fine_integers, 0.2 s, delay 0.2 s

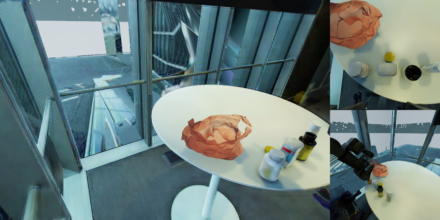R 329 25 199, 55 3 -84, 2 -100 -2, 74. Camera 251 599 440, 76 -42 -49, -48 -88 2
32870,2510,19856,-29842,-157,-8896,7351

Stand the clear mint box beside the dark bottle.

32993,2453,20079,-29842,-88,-9004,7326
